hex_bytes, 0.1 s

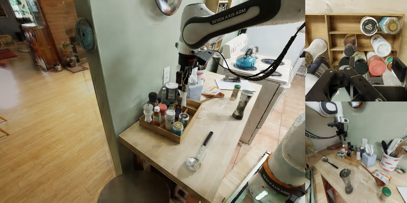R 156 360 664, 1 100 1, -55 1 -83, 63. Camera 629, 0 57 82, 100 0 0

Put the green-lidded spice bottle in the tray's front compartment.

7FC7FE80180080080047E
